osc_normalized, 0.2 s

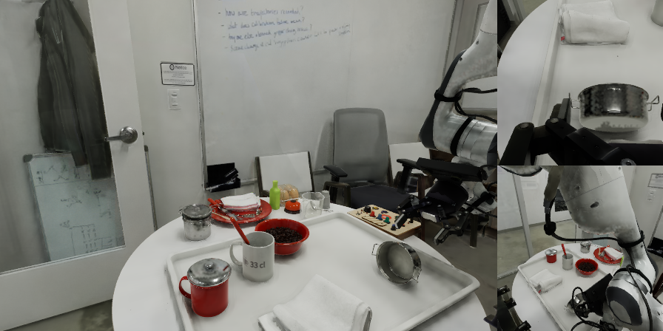R 439 -141 122, 0 84 -54, 100 -2 -3, 84. Camera 127 475 446, 86 -45 -25, -47 -88 -1

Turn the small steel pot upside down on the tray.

[-0.003, -0.015, -0.014, 0.029, 0.000, -0.033, -1.00]
